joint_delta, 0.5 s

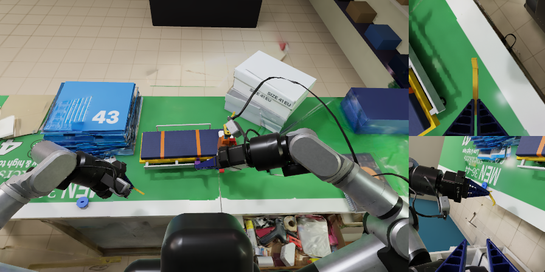R joints 55 -127 -96 -110 18 -52 112, 322 -26 327, 15 87 -47, 33 -49 -80, 24. L joints -87 101 -63 -109 -48 -72 4, 342 207 150, 7 -53 -85, -79 50 -37, 5. Camera -5 -1 922, 59 -6 -81, -4 -100 4

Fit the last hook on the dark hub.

R550369527547528551388496 L483364610577557490609495
